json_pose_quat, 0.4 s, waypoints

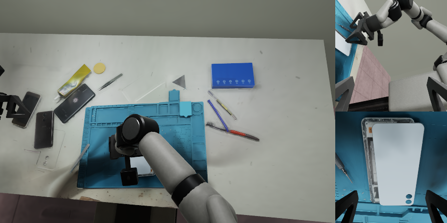R 360 -129 82, 1 -2 -100, -18 98 -2, 84. L 396 162 266, -28 -96 -9, -38 3 92, 88. Camera 277 -301 760, 30 12 -95, 9 -99 -9
{"right": {"position": [0.360, -0.129, 0.082], "rotation": [0.004, -0.090, 0.996, -0.008], "gripper": 0.084}, "left": {"position": [0.396, 0.162, 0.266], "rotation": [0.675, 0.696, -0.244, 0.033], "gripper": 0.088}}

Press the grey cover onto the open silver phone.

{"right": {"position": [0.354, -0.124, 0.039], "rotation": [0.001, -0.095, 0.995, -0.005]}, "left": {"rotation": [0.675, 0.696, -0.243, 0.033], "gripper": 0.090}}
